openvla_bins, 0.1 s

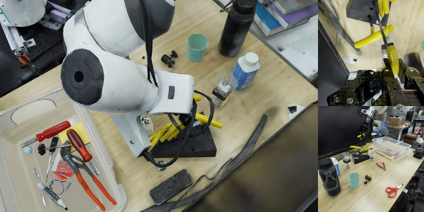R 65 -11 645, 48 9 87, -52 -77 36, 16. Camera 823, 1 -45 -89

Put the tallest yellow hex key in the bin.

125 120 112 126 129 133 0
